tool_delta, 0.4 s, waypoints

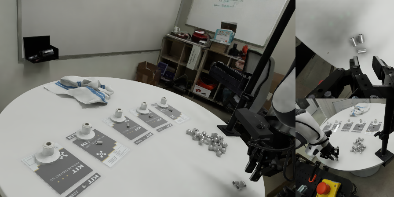R 404 353 438, 0 100 0, 2 0 100, 29. Camera 403, 11 41 91, 97 -25 0

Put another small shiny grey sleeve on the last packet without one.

R501501528500500499501
